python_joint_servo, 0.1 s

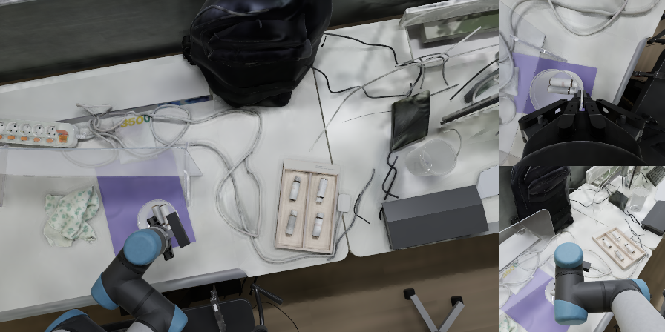R joints -229 -98 141 -133 -88 26, 160 324 140, -1 3 -100, 25 -97 -3, 5. Camera 410 351 1370, 2 10 -99, 98 -19 0
arm.servo_j([-4.003, -1.708, 2.454, -2.328, -1.540, 0.453])
arm.gripper.move(0.005)

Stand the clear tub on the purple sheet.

arm.servo_j([-3.855, -1.713, 2.491, -2.371, -1.543, 0.598])
arm.gripper.move(0.000)
